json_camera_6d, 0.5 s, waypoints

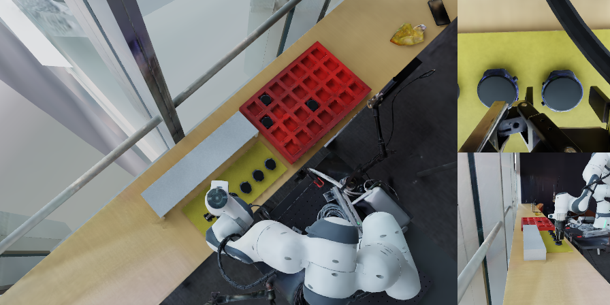R -36 238 1423, 0 28 96, -75 64 -18, 64. Camera 1466, 1 -28 -96
{"arm": {"position": [-0.036, 0.238, 1.423], "rotation": [0.662, 0.719, -0.210, -0.749, 0.637, -0.180], "gripper": 0.064}}

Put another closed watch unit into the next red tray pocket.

{"arm": {"position": [-0.040, 0.239, 1.428], "rotation": [0.689, 0.698, -0.195, -0.725, 0.662, -0.190], "gripper": 0.064}}
